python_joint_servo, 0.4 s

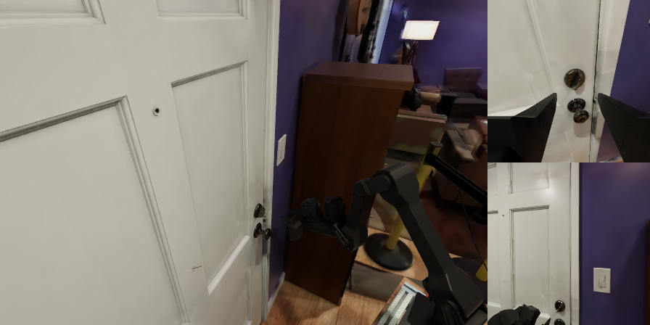R joints -17 137 45 77 -22 1, 481 -81 -13, 97 9 -24, 7 -99 -11, 51. Camera 125 483 612, 61 -60 -52, -71 -70 -3
arm.servo_j([-0.299, 2.390, 0.782, 1.347, -0.384, 0.018])
arm.gripper.move(0.051)

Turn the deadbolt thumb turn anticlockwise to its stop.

arm.servo_j([-0.288, 2.640, 1.047, 1.400, -0.389, 0.049])
